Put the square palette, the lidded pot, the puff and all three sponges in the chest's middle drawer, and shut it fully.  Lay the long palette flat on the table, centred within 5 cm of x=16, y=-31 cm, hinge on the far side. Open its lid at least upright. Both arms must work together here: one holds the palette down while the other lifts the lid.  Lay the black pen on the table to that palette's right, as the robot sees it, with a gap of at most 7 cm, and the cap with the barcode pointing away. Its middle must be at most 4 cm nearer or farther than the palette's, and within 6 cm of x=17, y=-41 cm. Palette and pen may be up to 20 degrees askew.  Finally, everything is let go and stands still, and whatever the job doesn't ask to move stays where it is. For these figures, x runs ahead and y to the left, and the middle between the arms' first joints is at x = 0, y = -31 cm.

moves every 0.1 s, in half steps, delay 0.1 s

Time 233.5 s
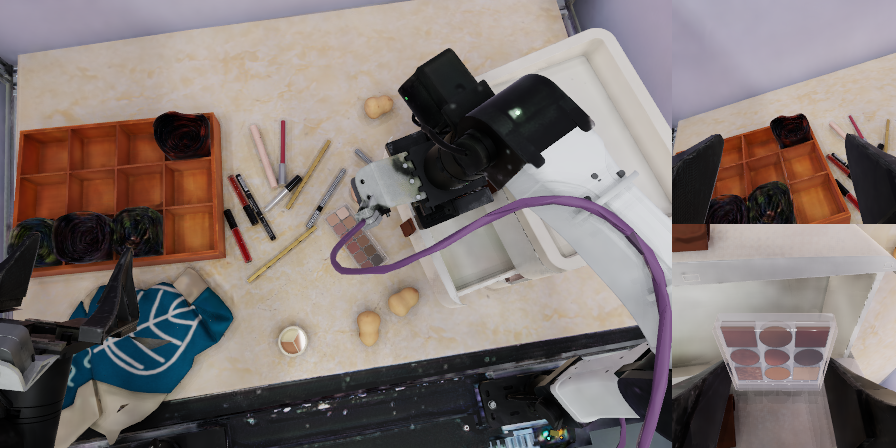C576 R541651305492599513467485593066 L432616277517486598598515486089

R483478506507504509490
R483504506499504504490
R485534504492504499490
R487560504485502494490
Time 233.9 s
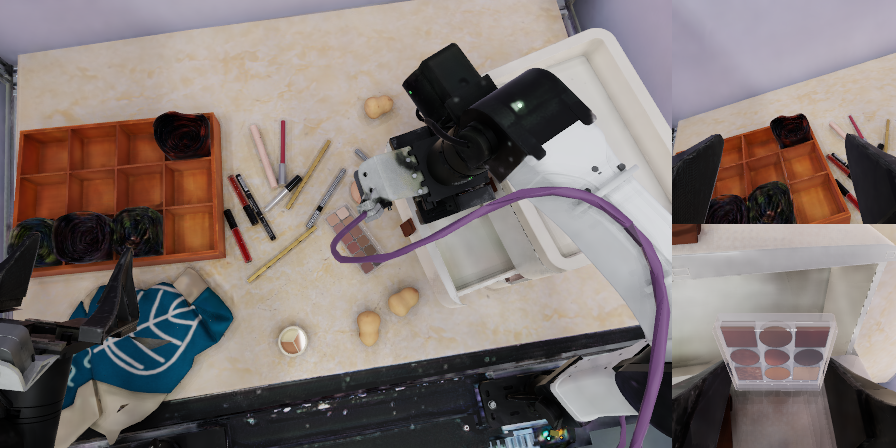C576 R540652305492599512468486594066 L432616277517486598598515486089

R488578502479502489490
R490584501477500489490
R492582499479502489490
R492554497487500494490
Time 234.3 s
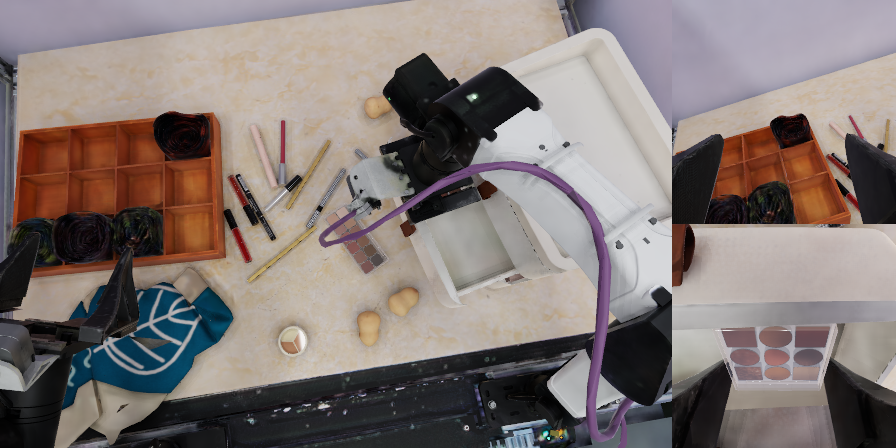C576 R540664306499600500468500595066 L432616277517486598598515486089

R494530499494502497490
R494510499500502502516
R494504497500502502516
R494504497500500502514
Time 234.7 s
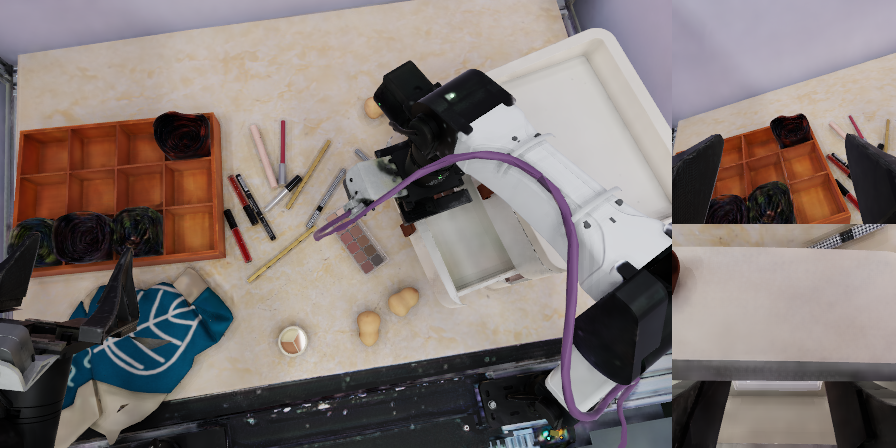C576 R540667306501600498468503595079 L432616277517486598598515486089

R494504497
R494504497
R496504497
R497504495
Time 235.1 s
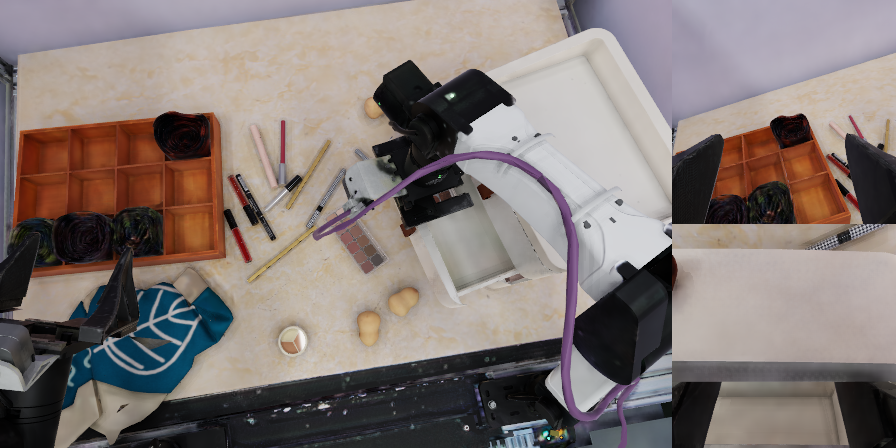C576 R539668306500600498468502595080 L432616277517486598598515486089

R499502496
R499502496
R501502496
hold
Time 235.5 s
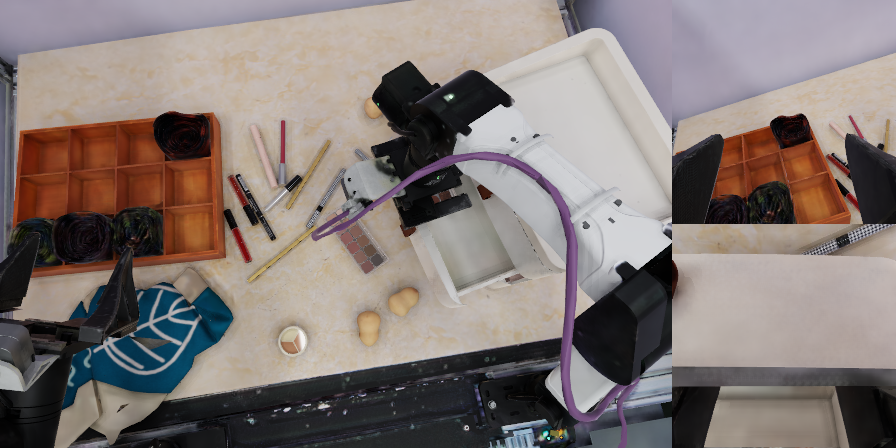C576 R539668306500600498468502595080 L432616277517486598598515486089

hold
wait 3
R500454502513500508500
R500408502526500516500
R496366501537500525500
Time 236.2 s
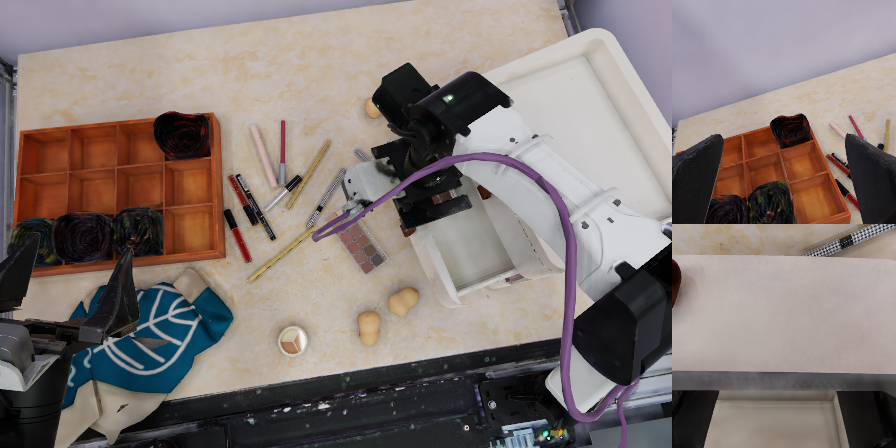C576 R539667306499600499468501595080 L432616277517486598598515486089

R492332503546498531500
R446358482537488525500
R398398466526476516500
R358460450514468504500
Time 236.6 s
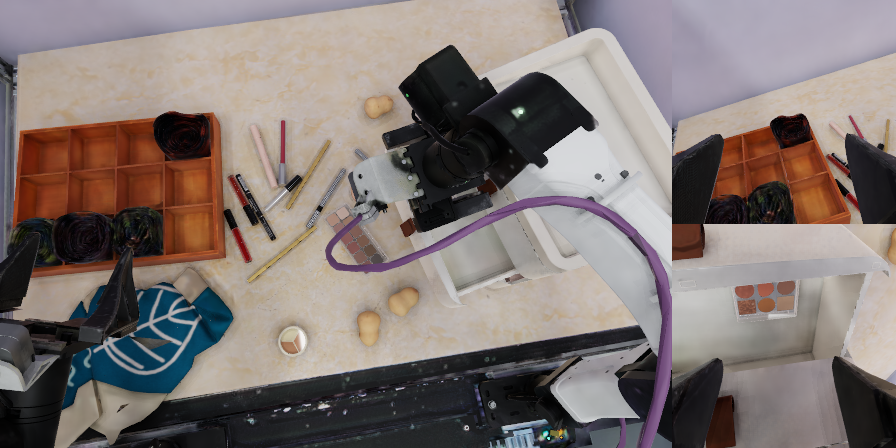C576 R533646303485597517464479591080 L432616277517486598598515486089

R348506443507466495500
R366558465504480486500
R376586489504492482500
R424596552507516481500
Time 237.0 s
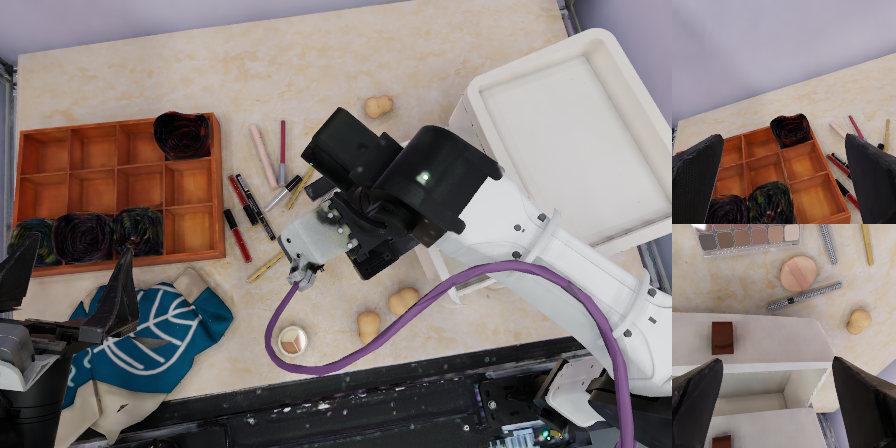C576 R510652291487599511446484582080 L432616277517486598598515486089

R463596606510534483500
R515588641512548486500
R555580659512554486500
R559578627508544485500
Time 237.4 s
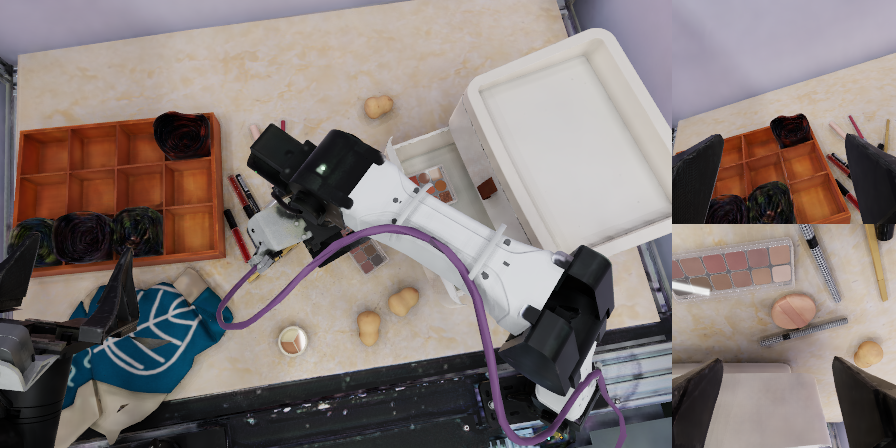C576 R507671304500599511457491590080 L432616277517486598598515486089

R542580593504530484500
R517552551504516488500
R502524529505506495500
R497496524508504499500
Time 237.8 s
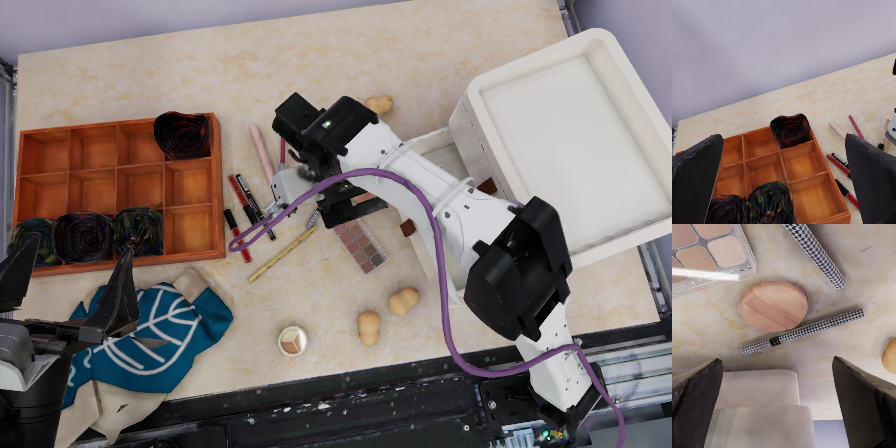C576 R513683313510599507468496595080 L432616277517486598598515486089

R494480525512502502500
R497480524512502502500
R497482524512502502500
R497484520510502501500
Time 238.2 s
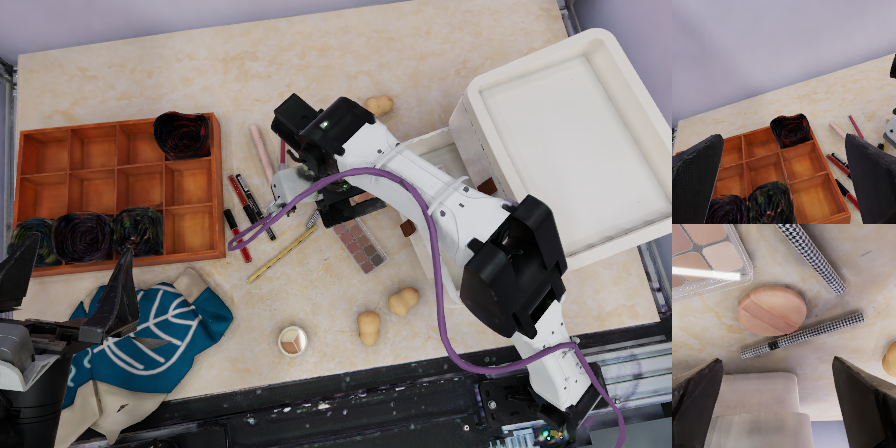C576 R513682314509599509469494595080 L432616277517486598598515486089

R498488516506502501500
R501492510
hold
R505506497
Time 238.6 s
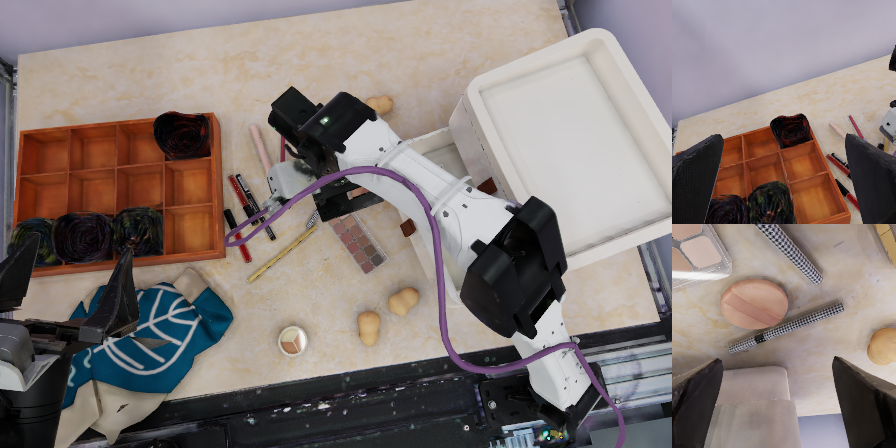C576 R512680316508599513469490595080 L432616277517486598598515486089

R505508495
R503508494
R503508494
R503508496
R503508496
R503508496
R503506496
R503506496
R505524493495500495500
R510542489491500493500
R512558486489500490500
R514566484488500488500
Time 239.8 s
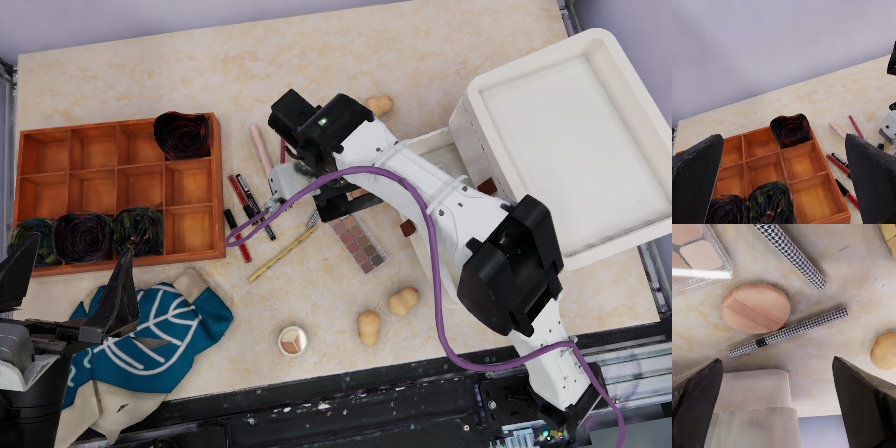C576 R513684315511599510469494595080 L432616277517486598598515486089

R512556488489500490500
R507544493493500493500
R505532495495500495500
R505524495
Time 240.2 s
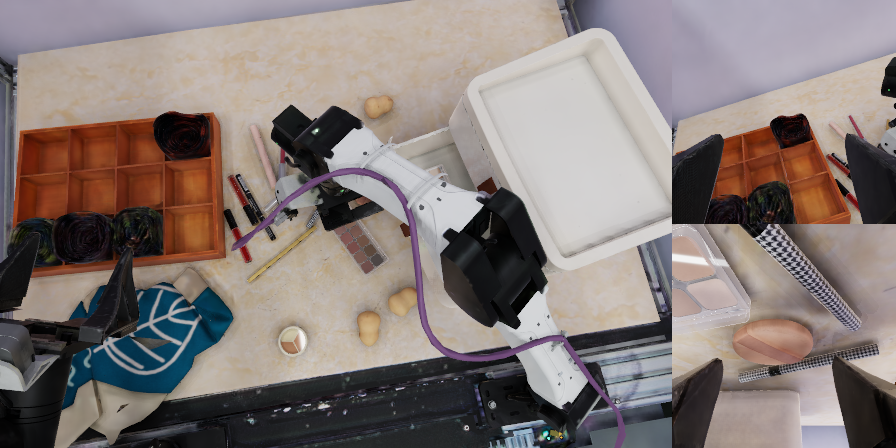C576 R514692313516599505469500595080 L432616277517486598598515486089

R505518495496500497500
R505514497
R503510496
R503506496
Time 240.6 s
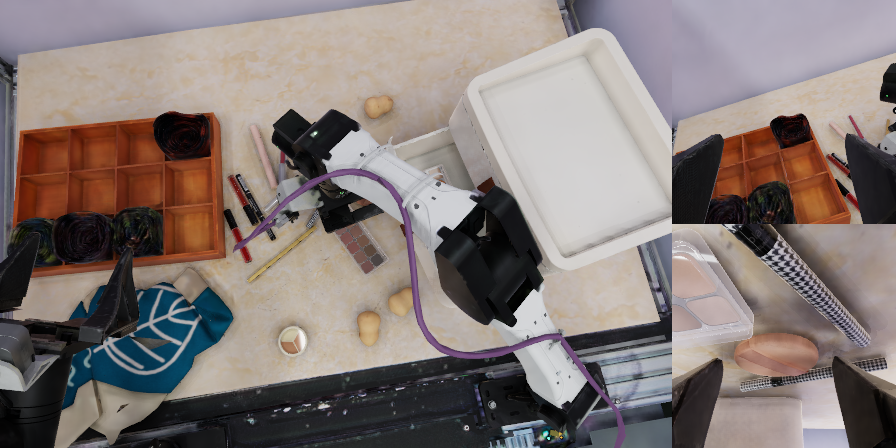C576 R514694313517598504469501595080 L432616277517486598598515486089

R502504498
R503504496
R503504496
R503504496
hold
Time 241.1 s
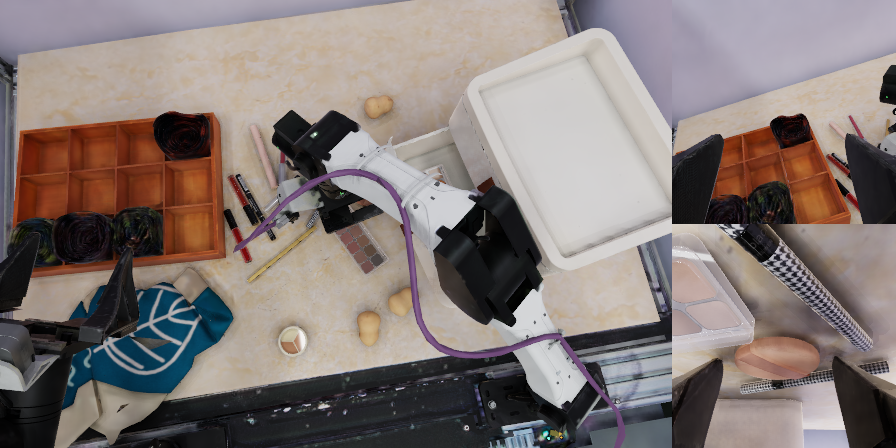C576 R515695313517598504469502595080 L432616277517486598598515486089

hold
hold
R502498500500500500460
R502498500500500500460
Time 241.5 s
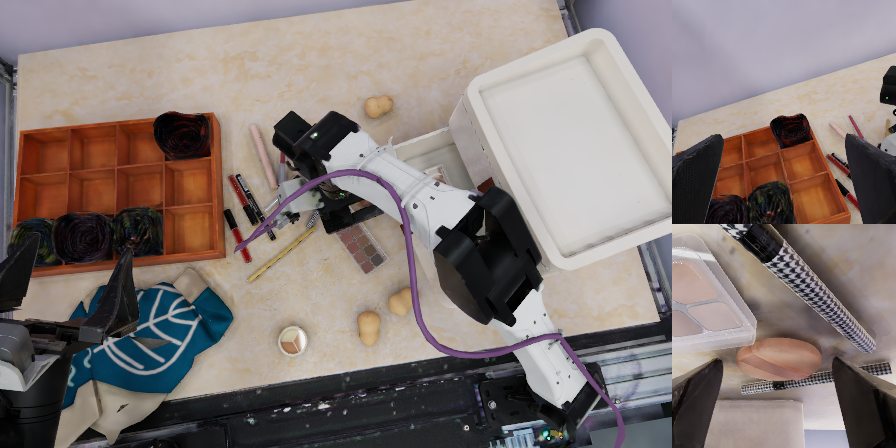C576 R515695313517598504469501595070 L432616277517486598598515486089

R502498500498500500460
R502498500498500500483
R500498500498500500484
R500498498498500500484
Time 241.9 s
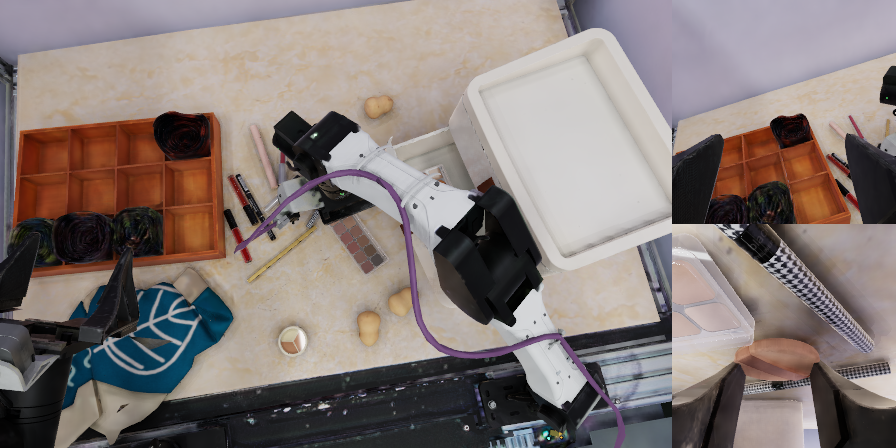C576 R515695313517598504469501595046 L432616277517486598598515486089

hold
hold
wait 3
R497498504
R497500506
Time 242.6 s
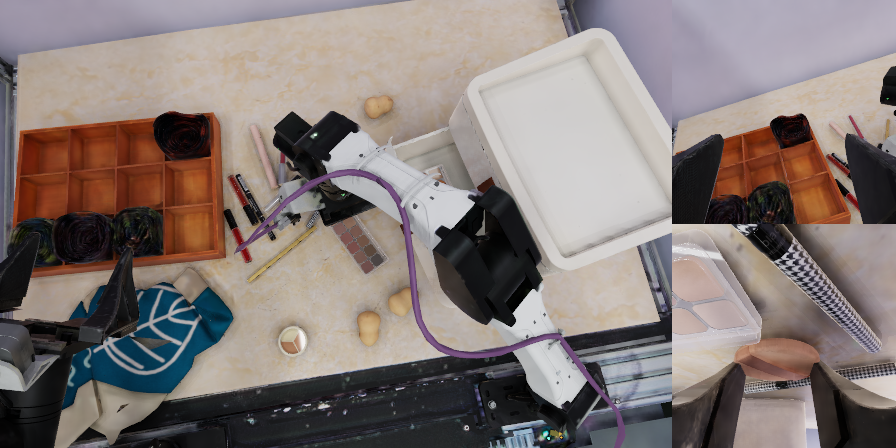C576 R515695312518598503469503595046 L432616277517486598598515486089

R497500506
R497500506
R497498504
R497500504
